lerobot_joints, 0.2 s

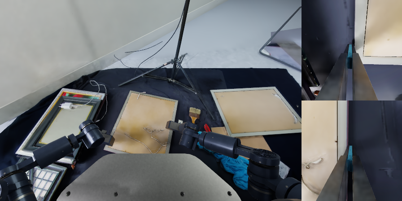R joints 131 -98 -1 30 32 -36 -97, 565 -168 20, 39 11 -91, -23 -95 -21, 0. L joints -101 -88 141 -69 -4 71 -34, 472 281 22, 11 1 -99, -26 -97 -4, 0. Torso joints 18. Base. Camera 152 -1 904, 59 -1 -81, 0 -100 1
{"right_j1.pos": 131.4, "right_j2.pos": -98.2, "right_j3.pos": -0.9, "right_j4.pos": 30.3, "right_j5.pos": 32.2, "right_j6.pos": -35.9, "right_j7.pos": -97.1, "right_grip.pos": 0, "left_j1.pos": -100.8, "left_j2.pos": -88.3, "left_j3.pos": 141.0, "left_j4.pos": -68.6, "left_j5.pos": -4.3, "left_j6.pos": 70.6, "left_j7.pos": -34.3, "left_grip.pos": 0, "t1.pos": 18.1, "forward.pos": 0.0, "left.pos": 0.0, "turn_left.pos": 0.0}

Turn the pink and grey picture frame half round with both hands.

{"right_j1.pos": 131.0, "right_j2.pos": -97.7, "right_j3.pos": -2.2, "right_j4.pos": 29.6, "right_j5.pos": 29.1, "right_j6.pos": -33.2, "right_j7.pos": -96.2, "right_grip.pos": 0, "left_j1.pos": -100.0, "left_j2.pos": -89.1, "left_j3.pos": 140.7, "left_j4.pos": -69.4, "left_j5.pos": -4.0, "left_j6.pos": 72.3, "left_j7.pos": -36.6, "left_grip.pos": 0, "t1.pos": 18.1, "forward.pos": 0.0, "left.pos": 0.0, "turn_left.pos": 0.0}
